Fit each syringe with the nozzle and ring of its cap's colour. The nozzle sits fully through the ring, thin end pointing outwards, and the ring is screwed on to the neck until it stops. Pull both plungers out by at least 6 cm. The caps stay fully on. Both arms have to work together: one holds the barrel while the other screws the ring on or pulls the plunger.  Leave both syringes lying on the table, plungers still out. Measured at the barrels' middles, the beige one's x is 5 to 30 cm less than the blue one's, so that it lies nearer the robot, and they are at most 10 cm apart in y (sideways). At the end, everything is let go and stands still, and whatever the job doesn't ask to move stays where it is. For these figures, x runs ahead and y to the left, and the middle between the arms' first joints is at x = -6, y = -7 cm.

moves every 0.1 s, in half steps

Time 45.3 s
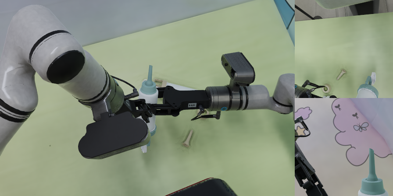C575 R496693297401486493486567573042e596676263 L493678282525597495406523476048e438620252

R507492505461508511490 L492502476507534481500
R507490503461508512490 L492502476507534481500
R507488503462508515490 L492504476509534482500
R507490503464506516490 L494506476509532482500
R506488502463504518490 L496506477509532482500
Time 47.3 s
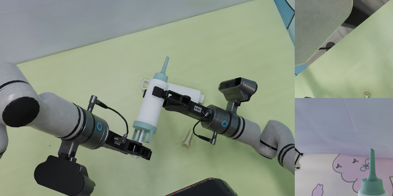C575 R500686300413457524459590515042e589681251 L495689269546588490416547527048e427639240

Re514496508 L504504501500500500460
R503500503 L501500503500500500460
L501500503500500500464
L500498504502500501471
L500498504502500501471
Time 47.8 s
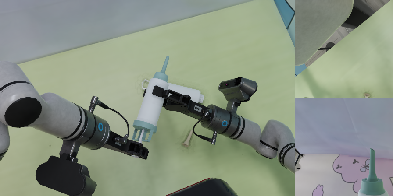C575 R500686301413457524459590514042e590681252 L495690269545589490415546526030e427639240

L501498503500500500471
L499500502
L497500492
L494500483
L489498463
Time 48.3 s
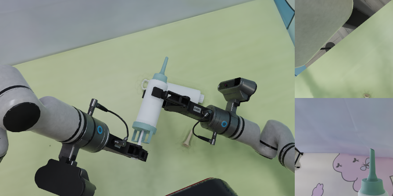C575 R500686300413457523459590515042e590681252 L494690267545589491415546526030e426640239

R503502503 L484498448
R503502503 L480498443
R503502503 L482500443
L485500447
L485498451
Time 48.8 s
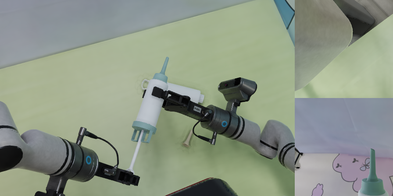C575 R500686300413457523459590514042e590681252 L490690255545589491415546527030e420642231

L491498464
L492500476
L497500486500502500518
L499498491500500500518
L500498494498500499516
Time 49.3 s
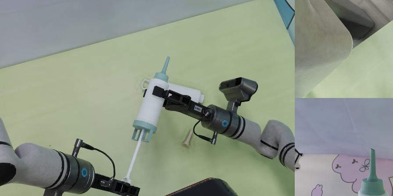C575 R501687301413457524460590515042e590681253 L489690251545589491415546527045e418642228

R499498497
R499498497
hold
R499498497
R498498499 L495490496
L491480494
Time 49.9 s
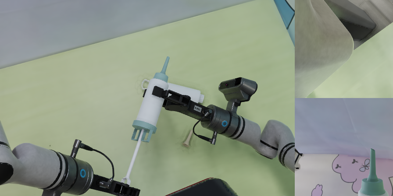C575 R500687300413457524460590515042e590681253 L489688250546588490416547527046e418641227

L488468493
L486460492
L486464492
L488470493
L493484497
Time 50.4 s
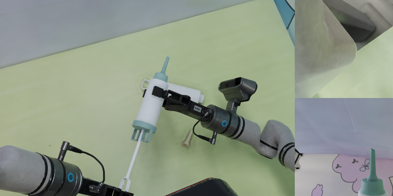C575 R500686300413457524459590515042e590681252 L486680248546588490416547526046e416636227

L497494501
hold
hold
R494516500490502487490
R487534499480502475490
R490556503475506464490
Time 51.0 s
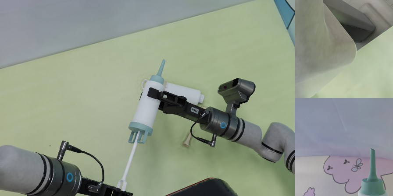C575 R498689300409467527468595506042e596680247 L486680248545589490415546527046e415636227

R491558505476508463490
R490556505475508464490 L502512505496486499478
R491558505475508464490 L505526510492472499478
R492556503477510465490 L505536510490466498485
R492554503478510463490 L506536513488464497500
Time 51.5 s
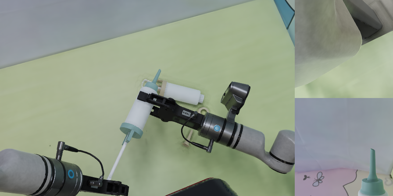C575 R494700300407501536496599486042e607675240 L486685250547588494412548506025e415639224

R492554503477512465490 L506536513488464497500
R494552504479514466490 L507534514490464498500
R492550503479514466490 L508536512490464498500
R492548503481514467490 L507536514488464497500
R492548503480516469490 L506536513488464497500
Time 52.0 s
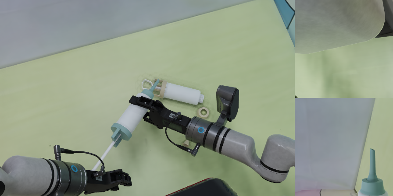C575 R491713300416534543520592466042e609673246 L487694254549587501417547472025e415645218

R490546503478516470490 L506534513490464498500
R487542501479516472490 L506536511490464498500
R487542501479518472490 L506536511488464497500
R486540499479520472490 L505536509488464497500
R484536498478520474490 L505536509490464498500
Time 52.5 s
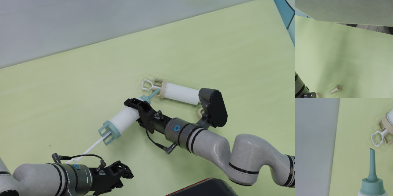C575 R488724300436562546534576444042e594679254 L488703257548587508432543441025e416651213

R484538496477520476490e402518535 L505536509490464498500
R487542495478522474490e402508541 L505536509490464498500
R486538497480522475490 L505536509490464498500
R483536495478522479490 L503536508490464498500
R484538492476524480490e415470569 L504536506490464498500
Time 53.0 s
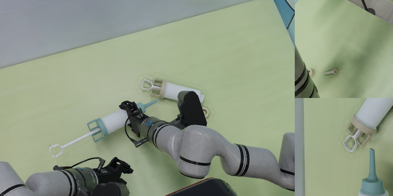C575 R485735300460582541532555423042e570680262 L488712259545588515457536417025e419658209

R486536497478522479490e418456582 L505536504489464496500
R490530503480520479490 L505536504489466496500
R497530503479522483490 L500536504490464498500
R499526497476524484490 L500536504490464498500
R501522498476526484490e443454531 L503536503490464498500
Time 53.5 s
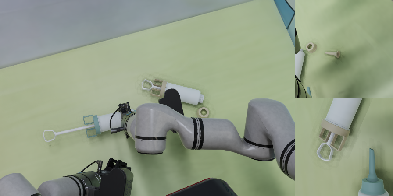C575 R483744299481594528519531407042e552669275 L487722260540589520487527405025e424665204

R501514498475524488490 L501536503488464497500
R499510502476524490490 L502536501488464497500
R499510504475526492490 L498538499488464497500
R497510497474524494490e460452521 L499536497490464498500
R496510499484514498490e475462520 L498536499490462498500
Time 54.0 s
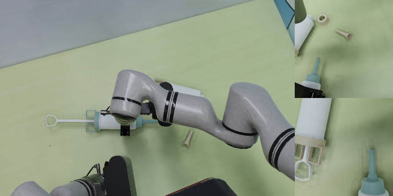C575 R484748298493599508500508400042e541660279 L486731260534591523521517404025e431671199

R496506509494508500490 L499536497490464498500
R499508504 L497536497488464497500e525518486
R499508502 L498534495488464497500e526516489
R498504499 L499530497490464498500
Re501486513 L500528496488464497500
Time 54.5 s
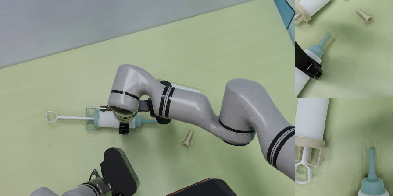C575 R483750298493600506497506400042e540658280 L484739260527593524552507415025e438676195

Re500484515 L500526496488464497500
R502498507 L499522497489466500500
R502498505 L503512497494480500500
R503500503 L503508497493478497500e506502507
R504500500 L500512496490468498500e505502509
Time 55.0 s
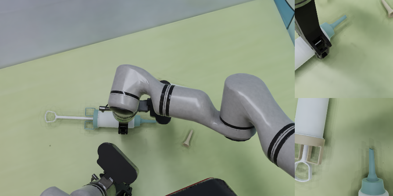C575 R483749299492599507497506400042e540656282 L484744259522595522573499432025e443679195

R504500500e499486513 L497508501496482500500
Re499484513 L502506501494482500500
R494496504 L500510500490470498500
L502506501494478500500e502500512
L502506501494478500500e495498513
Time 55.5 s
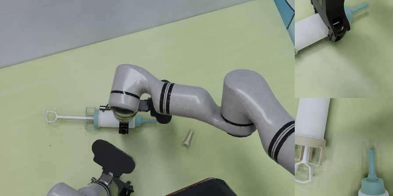C575 R483749299493600507497506400042e540654283 L484746258518596520586494449025e446680197

L497510501492474499500
L498508499494480500500
Re498486510 L504502501498492499500
Re498486510 Le490496505
Le488496504
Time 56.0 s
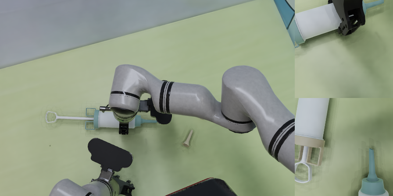C575 R483749299493600507497506400042e540653284 L483747258516597518591493460025e446680199

hold
R503502499
R503502499
hold
hold
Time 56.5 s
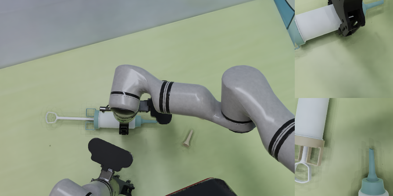C575 R483749298493600506497506400042e540653284 L483747258516597518591493459025e445680199

hold
hold
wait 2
R500502500500500500515
R500502500500500500515
R501498498500500500513
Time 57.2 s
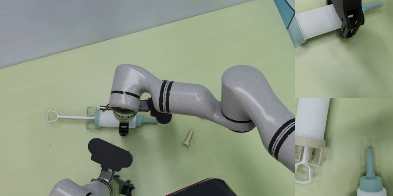C575 R483750299493600507497506400053e539652284 L483747258516597518591493459025e445680199

R501496498 Le479490509
R507468498 Le475488509
R513440499e518468535 L495500502
R516440502e517466534
R535454516498500499500 L517498505
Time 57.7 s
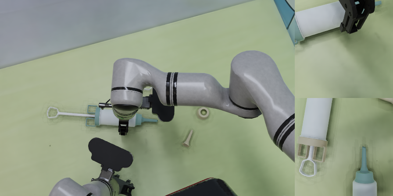C575 R484739298491599506497506400055e544648290 L483747258516597518591493459025e443679202

R551464522496502500500 L532496512
R568478535494508500500 L553494523e507498552
R568488535494508500500 L563494527e510494562
R570496536494506500500 L566492530
R568496535493506502500 L566492528
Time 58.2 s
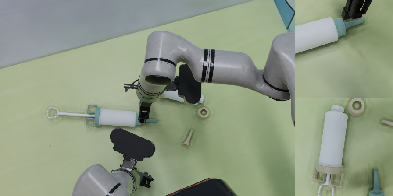C575 R497735306489599501494501400055e559647297 L496746264516597518591493460025e448679213

R568498535493508502500 L567492526
R568502535493508502500 L567492526e520482568
R560504532493506502500 L561492524e511476569
R550504531494506504500 L552492527
R539506526494506504500e536512495 L544494519
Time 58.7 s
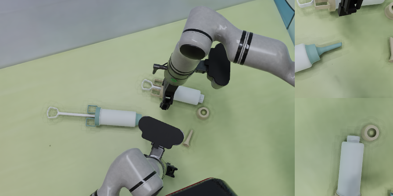C575 R511735314486599496489495401055e572647299 L510745270516597518591493460025e456676225

R536508523492506503500e526512493 L541494516e513480544
R533508513491506501500 L531496514e502474544
R531506510491508501500 L525496514
R524506510493506502500 L517498511
R524506510493506502500 L520498508e500478532
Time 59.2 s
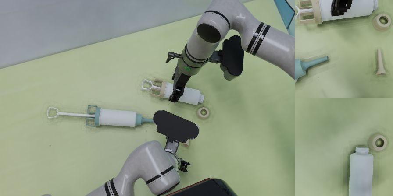C575 R517736318483598491484489402055e577649298 L518744272516597518591492460025e460673232

R517504507493506502500 L517498507e494472536
R515504506493506502500 L509498510
R508502501495502502500 L502500507
R509502504495502502500 L505498504e492476527
R509504504493504502500 L509498506e493468534
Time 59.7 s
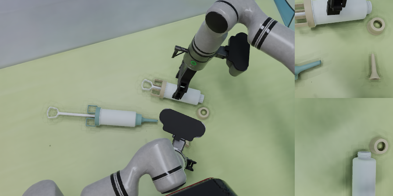C575 R519737319480597488482484403055e578649298 L521744273517597518591492460025e460669238

R509504504496504500500 L501498509
R506502500496504500500 L502500507
R508502501493504502500 L507500505
R511502500493502502500 L507500505e496468531
R504500495 L503500503e491468529
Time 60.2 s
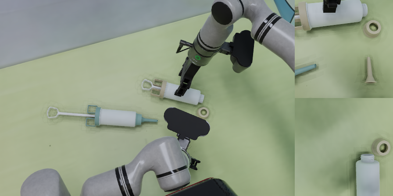C575 R521737321478596485478480405055e577648299 L523743274517597518591492459025e460664242

R503500493 L493498508
R503500493 L494500504
R503500493 L495500502
R503500493 L495500502
R502500494
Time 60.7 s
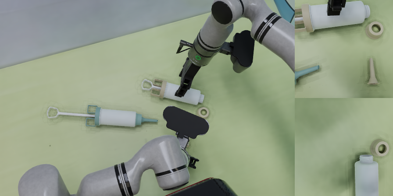C575 R521737321478596484478479405055e577649298 L522743275516597518591493459025e459663244

hold
hold
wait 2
R499514497 L509508516
R495526496 L517516533
R494530498 L521514534
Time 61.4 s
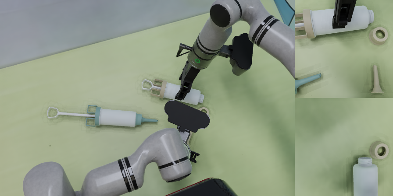C575 R521740319479596482479478405055e576650298 L523745279515597518591493459025e461661245

R491526501 L521512528501502498500e521470528
R493524502 L518510524e516464530
R495520502 L511506528
R494516504 L507506520
R496516505 L510506513
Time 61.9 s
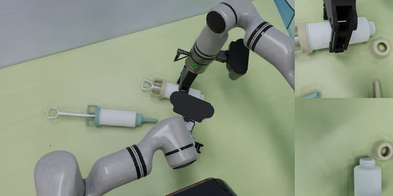C575 R520745318479596482479478405055e574652297 L526748285516597519591493459025e466657250

R494514504 L511504511500502500500e515478517
R494512504 L510506508e514472519
R495508507 L505500510
R495508507 L502504507500500500493
R495510507 L502508507500500500493
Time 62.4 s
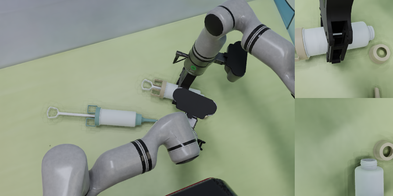C575 R520747318479596482479478405055e573653296 L527749287516597519590493458021e468653252

R496508505 L503506503500500500495e507484509
R496508505 L504508500e506482511
R494510504 L502508505
R496508505 L499506502
R497504507 L503502497
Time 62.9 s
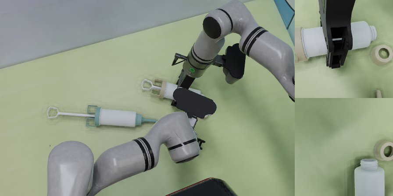C575 R520749317479596482479478405055e572654296 L528751288516597519591493458019e469651253

R497502507 L503502497
R497500507
R497500507
R497500507
R498500506
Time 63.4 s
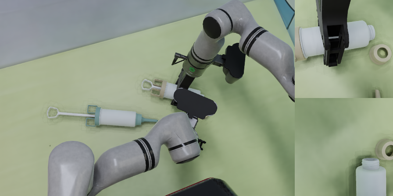C575 R519749318479596483479478405055e572654296 L528751287516597519590493458019e470652253

R499500504
L500502500
L500506500
L500508500
L498508499
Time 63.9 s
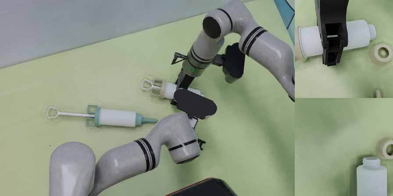C575 R519749318479596483479479405055e572654296 L528752287516597519590493458019e470652253

L500508500e503484508
L500508500e505482509
L500500500
L500500500500500500500
L499504497
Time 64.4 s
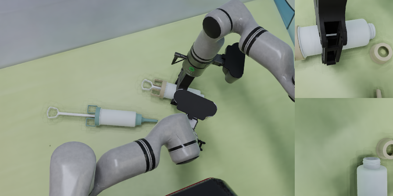C575 R519749318479596483479479405055e572653296 L528752287516597519590493457017e470652253

L504502495
hold
hold
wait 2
L499498504
L498496506501496498500
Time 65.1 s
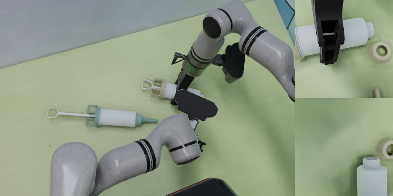C575 R519749318479596483479479405055e572653296 L528753287516597518590493457017e470652253

L500496506
L499498508e503484508
L500500506e505484509
L499496508
L499498504
